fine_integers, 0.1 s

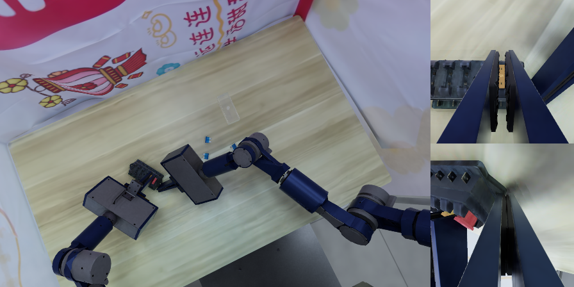R 438 179 21, 10 73 -67, -90 -23 -38, 0. L 474 199 46, 36 -55 -75, -84 -55 0, 4. Camera 372 51 868, 14 -8 -99, -43 -90 1
43844,17894,2079,-19651,12947,4462,0,47446,19861,4626,23454,-12639,8759,371

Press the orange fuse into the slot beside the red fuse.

43794,17409,3194,-19697,13028,4541,0,47410,19848,4617,23472,-12638,8718,1559
